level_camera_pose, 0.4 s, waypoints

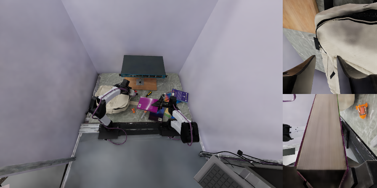R 134 810 358, -94 17 29, 16 99 -6, 28. L -164 844 551, 12 87 47, -22 48 -85, 36. Camera 975, 2 86 51, 100 -3 0
R534703340406517529516599494028 L459711388512587547478548415036

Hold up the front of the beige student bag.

R534703340406517529516599494000 L459712388512588547479548415036
